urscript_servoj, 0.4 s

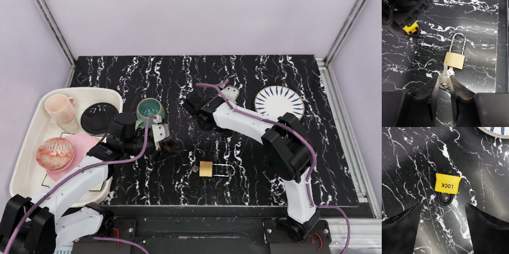R joints 44 117 88 -50 46 67, 363 -90 88, 60 -42 -68, -50 -86 10, 65. L joints -26 63 32 1 48 25, 218 74 168, 21 -92 -33, -98 -21 -4, 18. Camera -176 11 962, 51 2 -86, 1 -100 -2
servoj([0.7713, 2.0413, 1.5321, -0.8781, 0.8048, 1.1744]) # right
rq_move(66) # right
servoj([-0.4590, 1.0910, 0.5568, 0.0196, 0.8299, 0.4281]) # left
rq_move(202) # left

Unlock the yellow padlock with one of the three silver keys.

servoj([0.7992, 2.1091, 1.4574, -0.8034, 1.0520, 1.3799]) # right
rq_move(63) # right
rq_move(255) # left
